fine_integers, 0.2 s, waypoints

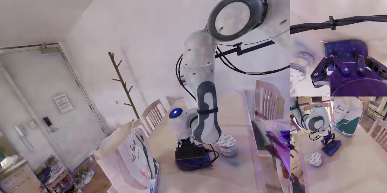R 502 -17 33, 5 -17 -98, 96 27 1, 71. Camera 266 519 620, 56 -79 -24, -81 -46 -37
50198,-1738,3262,18035,23863,-1559,7082

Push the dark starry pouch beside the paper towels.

50155,-1935,3202,18098,23839,-1580,7074
